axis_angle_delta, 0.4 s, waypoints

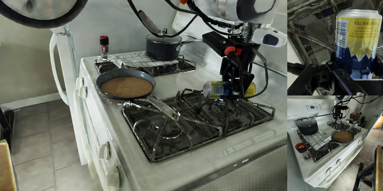R 742 -136 58, -1 0 -100, 56 83 -1, 58. Camera 224 -365 350, 52 67 -54, 80 -59 4

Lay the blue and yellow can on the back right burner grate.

position: 0.5 -0.1 -1.9; rotation: 0.06 -0.93 -0.37 0.7; gripper: 1.9
